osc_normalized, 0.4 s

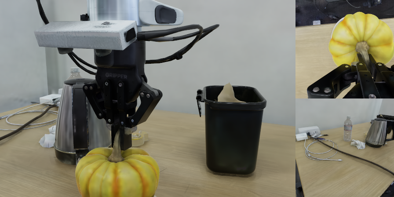R 300 -213 140, -1 1 -100, 14 99 1, 12. Camera -93 -432 304, 89 40 -22, 41 -91 0

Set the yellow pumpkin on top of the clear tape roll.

[0.001, 0.002, -0.072, 0.000, 0.000, 0.000, 1.00]
